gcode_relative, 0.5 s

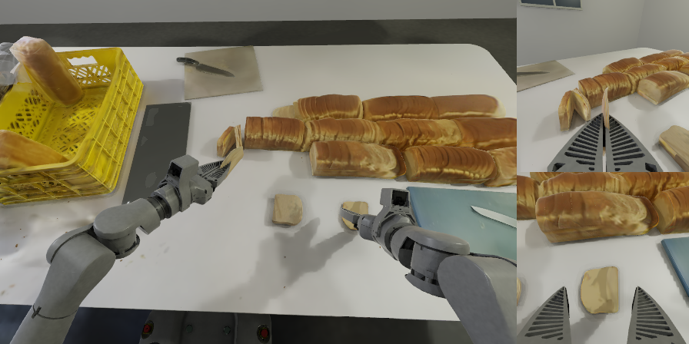R 472 -536 67, 53 -9 -85, -16 -99 0, 113. L 594 -129 144, 75 -48 -46, -54 -84 0, 0. Camera 226 -250 721, 51 4 -86, 3 -100 -3

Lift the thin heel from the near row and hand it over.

T1 G91 G1 X-0.1 Y0.5 Z-0.2 A0.1 B0.0 C0.1 S114.9
T2 G91 G1 X-0.9 Y6.3 Z13.3 A-0.7 B-0.9 C0.7 S0.0
